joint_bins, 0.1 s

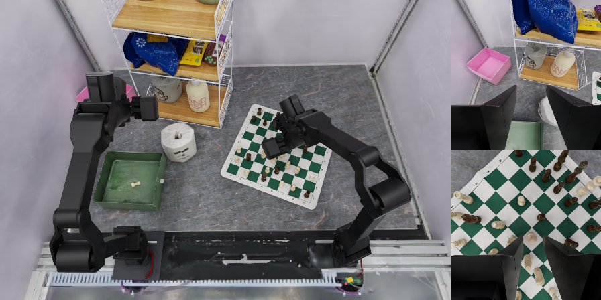R joints 24 97 66 -39 0 0, 341 -154 76, 31 13 -94, 41 -91 1, 27. L joints 0 70 74 -44 -1 -1, 353 307 286, 76 2 -65, 3 -100 0, 39. Camera -172 13 946, 49 3 -87, 1 -100 -3

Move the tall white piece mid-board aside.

128 129 124 133 128 128 78 128 128 128 128 128 128 119
